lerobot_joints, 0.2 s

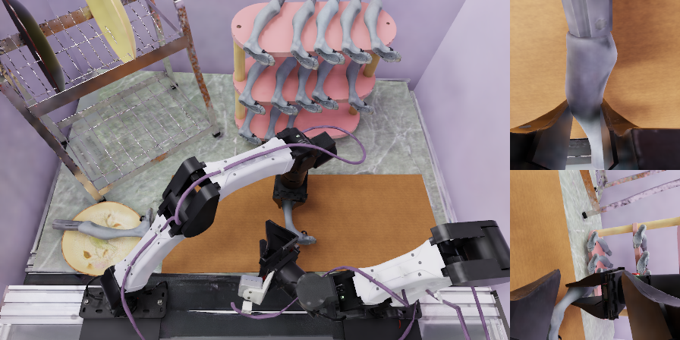R joints 97 70 14 44 53 -63, 117 -26 153, 71 69 -12, 30 -14 95, 67. L joints -58 136 124 -72 -7 -48, 244 -90 64, 15 -2 -99, -15 -99 0, 29. Camera -184 19 944, 52 -2 -86, 0 -100 3
{"right_j1.pos": 97.4, "right_j2.pos": 69.8, "right_j3.pos": 13.7, "right_j4.pos": 44.4, "right_j5.pos": 52.7, "right_j6.pos": -62.6, "right_grip.pos": 77, "left_j1.pos": -57.8, "left_j2.pos": 136.2, "left_j3.pos": 124.1, "left_j4.pos": -72.4, "left_j5.pos": -6.9, "left_j6.pos": -48.3, "left_grip.pos": 33}

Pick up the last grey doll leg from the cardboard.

{"right_j1.pos": 97.6, "right_j2.pos": 69.6, "right_j3.pos": 12.6, "right_j4.pos": 46.1, "right_j5.pos": 54.6, "right_j6.pos": -63.7, "right_grip.pos": 76, "left_j1.pos": -52.0, "left_j2.pos": 127.6, "left_j3.pos": 118.8, "left_j4.pos": -73.4, "left_j5.pos": -6.1, "left_j6.pos": -52.1, "left_grip.pos": 0}
